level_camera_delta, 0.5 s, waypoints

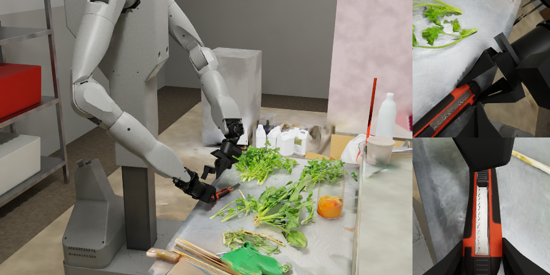R 18 877 1707, 48 66 57, 76 0 -65, 37. L 46 797 1738, -32 65 -69, -83 -54 -13, 0. Base. Head -17 66. Camera 893, 0 34 94, 100 0 0

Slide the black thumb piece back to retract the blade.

R500500500500500500491 L518529539509504501500 B500500500
